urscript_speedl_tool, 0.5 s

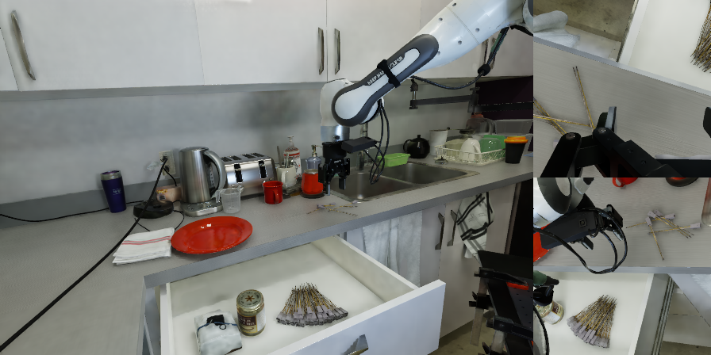R 207 266 811, 0 100 -1, -77 -1 -64, 81. Camera 383, -2 24 97, 100 7 0

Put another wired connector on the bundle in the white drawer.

speedl(in_tool([-0.069, -0.121, -0.011, 0.00, -0.01, -0.30]), a=5)
rq_move(0)
